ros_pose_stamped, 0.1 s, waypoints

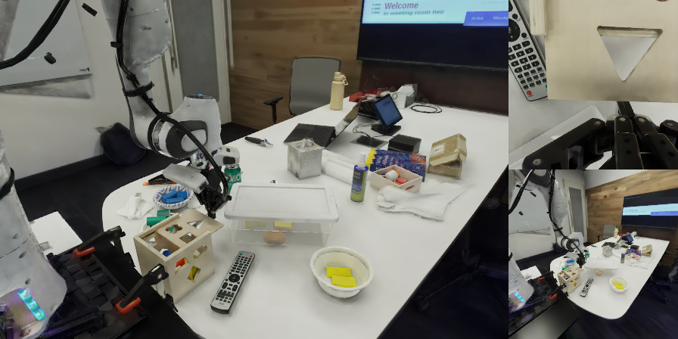R 459 37 123, 0 0 -100, -6 100 0, 1. Camera 10 -577 642, 64 63 -45, 69 -72 -2
pose: {position: {x: 0.4587, y: 0.0371, z: 0.1232}, orientation: {x: 0.029, y: -1.000, z: 0.000, w: 0.002}}
gripper: {position: 0.0005}

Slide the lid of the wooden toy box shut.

pose: {position: {x: 0.4233, y: 0.0336, z: 0.1232}, orientation: {x: 0.025, y: -1.000, z: -0.005, w: 0.008}}
gripper: {position: 0.0001}
